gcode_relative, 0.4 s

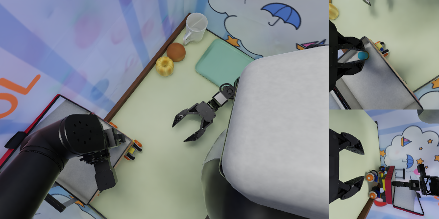R 189 2 99, 28 95 -17, 96 -28 0, 69. L 364 168 159, 0 -1 -100, 62 78 -1, 26. Camera 200 85 871, 12 -17 -98, -82 -58 0

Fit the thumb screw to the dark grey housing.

T1 G91 G1 X0.0 Y0.0 Z0.0 A0.0 B0.0 C0.0 S70.5
T2 G91 G1 X0.1 Y0.4 Z-1.4 A0.4 B-0.1 C-37.4 S20.2
